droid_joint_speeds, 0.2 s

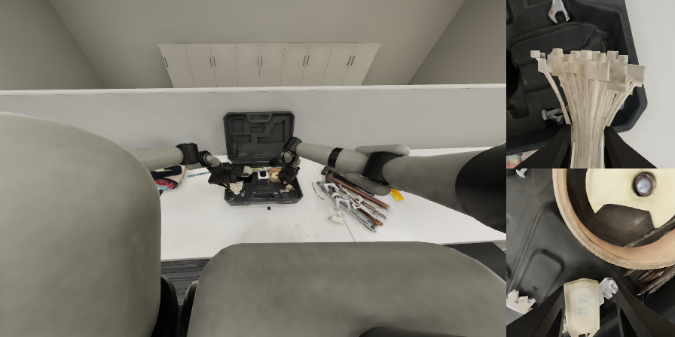R joints -48 17 -59 -68 21 70 -31, 531 -116 36, 0 1 -100, 77 -64 0, 37. L joints -55 59 -71 -101 4 10 -53, 460 165 109, 0 -33 -94, -97 21 -7, 22. Torso joints 643. Base. Camera 66 61 607, 71 -1 -71, -1 -100 0

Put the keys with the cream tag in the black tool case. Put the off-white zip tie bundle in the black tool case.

[0.00, -0.01, 0.00, 0.02, 0.02, 0.00, 0.03, 0.42, 0.00, -0.04, 0.01, 0.03, -0.01, 0.00, -0.01, 1.00, 0.000, 0.000, 0.000, 0.00]
